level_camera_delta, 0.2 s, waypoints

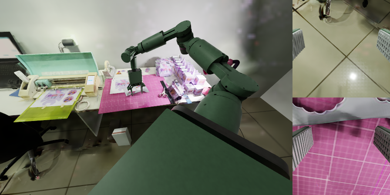R -83 566 621, 1 100 -3, 93 0 36, 75. L -700 795 -26, -56 69 45, 65 3 76, 85. Base. Head -49 46. Camera 581, -1 70 71, 100 1 0

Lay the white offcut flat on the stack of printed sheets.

R500499499502500500502 L500500500 B500500500 E502500
